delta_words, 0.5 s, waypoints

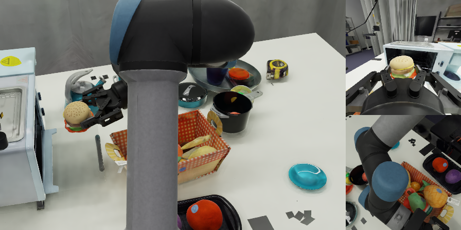R -238 752 972, -86 20 -47, -48 0 88, 70. Camera 915, 0 61 79, 100 0 0

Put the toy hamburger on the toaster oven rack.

R left 105 down 15 near 35 tipnear 1 cw 2 tipleft 1 close 40
